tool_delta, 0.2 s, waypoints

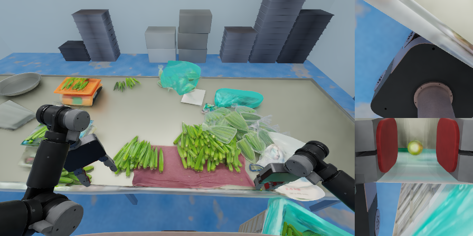R 440 845 294, 0 100 7, 100 1 -4, 34. L -373 728 308, 0 100 -1, 85 1 53, 106. Base. Head 0 47. Camera 864, -1 73 69, 100 1 0

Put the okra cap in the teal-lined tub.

R499500504500500500493 L500500500 B500500500
